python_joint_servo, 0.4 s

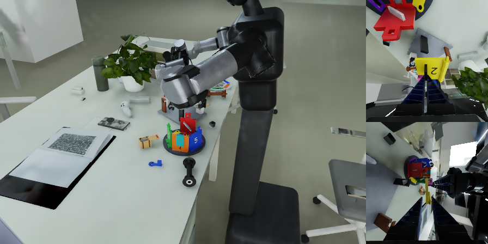R joints -46 -45 37 -59 -126 86 79, 358 -94 195, -28 87 -40, -7 40 92, 26. L joints -58 56 -63 -113 81 45 -65, 329 -25 190, 7 -62 -78, 100 4 5, 7. Camera -52 1177 834, 25 -80 -54, -96 -29 0
right.servo_j([-0.804, -0.794, 0.641, -1.025, -2.197, 1.494, 1.370])
right.gripper.move(0.026)
left.servo_j([-1.021, 0.979, -1.093, -1.978, 1.420, 0.778, -1.130])
left.gripper.move(0.007)

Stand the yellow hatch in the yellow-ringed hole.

right.servo_j([-0.788, -0.789, 0.652, -1.076, -2.182, 1.454, 1.400])
left.gripper.move(0.000)
